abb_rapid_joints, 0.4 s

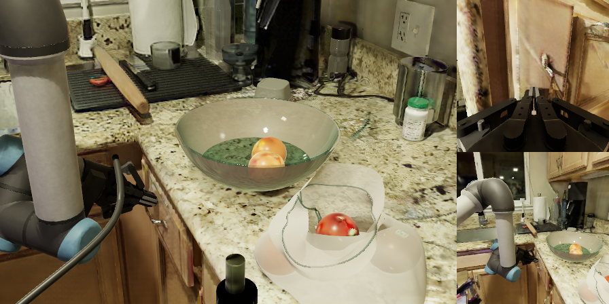R joints -156 -30 121 -232 -124 114, 536 233 -88, 82 -25 -52, -50 15 -85, 1. Camera 80 -570 488, 57 68 -46, 77 -64 0
MoveAbsJ [-156.1,-29.7,120.6,-232.2,-124.0,113.9], vmax, fine, tool0;
g_MoveTo 1.5;

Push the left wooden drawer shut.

MoveAbsJ [-156.7,-29.0,119.7,-233.0,-123.8,113.0], vmax, fine, tool0;
g_MoveTo 0.3;
